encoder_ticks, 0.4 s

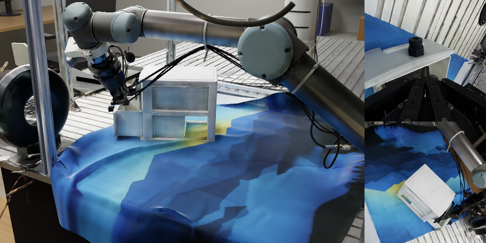R joints 9 -36 35 -87 -127 -11, 827 33 100, 7 -60 -80, 36 -73 58, 1. Camera 33 1107 564, 44 -82 -37, -88 -48 1
2155,1644,2443,1055,607,1918,1

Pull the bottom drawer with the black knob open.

2152,1642,2455,1045,606,1916,0
